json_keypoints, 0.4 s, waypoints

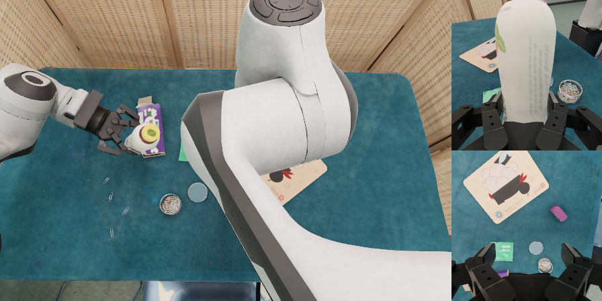R 486 -80 319, 0 1 -100, -100 -3 0, 85. L 549 212 150, -26 -82 -51, -95 32 -4, 55. Camera 259 -34 842, 36 2 -93, 2 -100 -1
{"right": {"points": [486.0, -81.1, 438.8, 538.4, -78.1, 318.8, 433.5, -81.6, 318.8]}, "left": {"points": [580.5, 310.8, 210.8, 513.6, 224.6, 148.2, 584.5, 200.3, 151.0]}}

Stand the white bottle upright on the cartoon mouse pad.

{"right": {"points": [517.8, -21.7, 425.4, 570.5, -20.5, 305.5, 465.6, -22.1, 305.2]}, "left": {"points": [531.4, 202.2, 180.0, 506.9, 84.2, 167.0, 541.9, 82.1, 166.8]}}
